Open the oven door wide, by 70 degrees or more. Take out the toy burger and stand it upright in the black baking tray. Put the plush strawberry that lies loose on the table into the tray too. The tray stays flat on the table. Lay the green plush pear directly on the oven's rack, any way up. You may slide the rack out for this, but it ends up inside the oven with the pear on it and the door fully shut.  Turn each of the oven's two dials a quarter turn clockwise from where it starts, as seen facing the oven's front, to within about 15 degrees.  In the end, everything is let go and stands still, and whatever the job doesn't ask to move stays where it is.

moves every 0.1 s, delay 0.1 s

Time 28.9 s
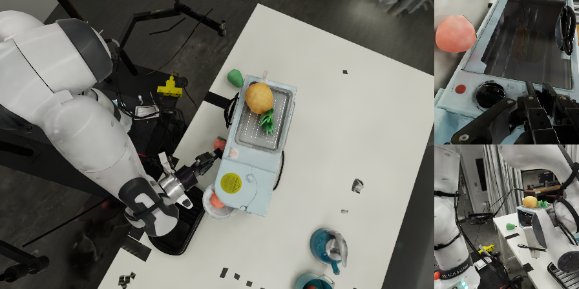C577 R502701287575513564502402518015e430585294

R499499500520499498490
R499500500514499500490
R499500500509499501490
R499501500507499502490
R499501500507499502490
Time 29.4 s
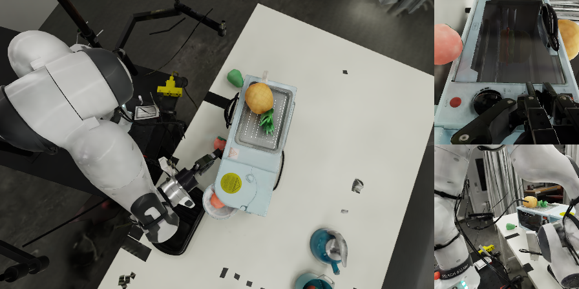C577 R502701287575499566497400502015e436592287

R499501500506500502490
R499501500506499502490
R499501500504499502490
R499501500503499502490
hold
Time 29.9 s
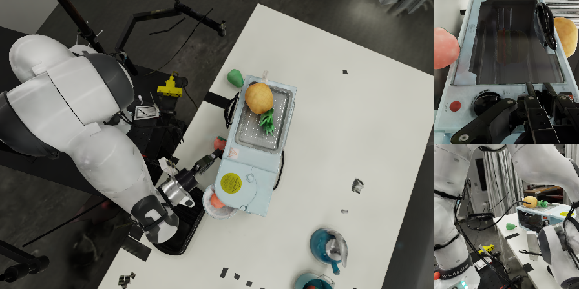C577 R502701287575496566498400497015e436593286

hold
hold
hold
hold
hold
R499501499499500500523
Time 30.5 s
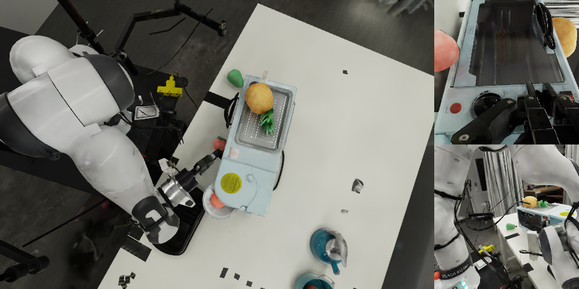C577 R502701287575496566499400496015e437594285

R499501499499500500523
R499501499499500500523
R499498501499500499515
R494495502500500499505
R488493503
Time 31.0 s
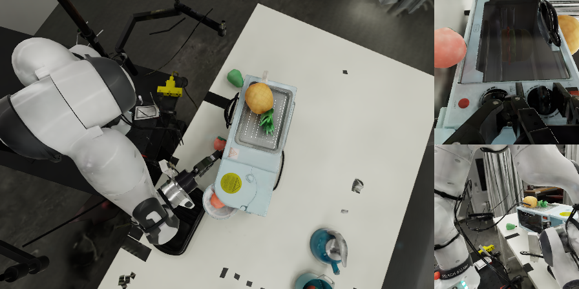C577 R502703286575498566500400496038e437594285

R479493502
R472493501
R470492501497501498500
R470491503494501498500
R477490505485501500500
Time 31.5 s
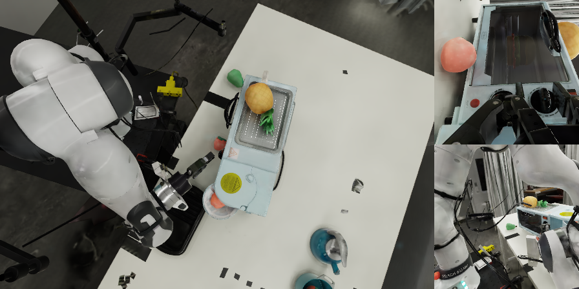C577 R495705285574501567503400498038e435593284

R485490507477501503500
R492489509468501505500
R497486513463500507500
R499484516461499507500
R498484519461499507500
